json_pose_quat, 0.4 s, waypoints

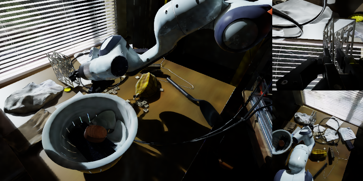R 917 -105 85, 81 -36 -47, 38 93 -5, 19. Camera 479 465 545, 17 -74 -65, -97 -24 2
{"arm": {"position": [0.917, -0.105, 0.085], "rotation": [0.502, 0.151, 0.843, -0.121], "gripper": 0.019}}

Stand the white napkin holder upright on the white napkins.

{"arm": {"position": [0.865, -0.089, 0.128], "rotation": [0.502, 0.154, 0.842, -0.123], "gripper": 0.018}}
